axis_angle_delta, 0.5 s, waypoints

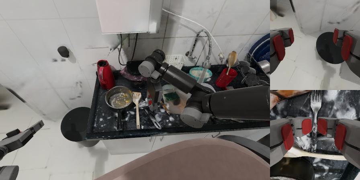R 449 -319 12, -1 -3 -100, -98 22 0, 12. L 614 425 18, 74 3 -68, 3 -100 0, 106. Base. Head -24 52. Camera 71 -30 766, 57 -25 -78, -41 -91 0

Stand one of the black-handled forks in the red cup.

right position: -0.2 -1.2 1.1; rotation: -0.98 0.19 0.03 3.3; gripper: 1.1
left position: 0.0 0.0 0.0; rotation: 0.58 0.14 -0.80 0.1
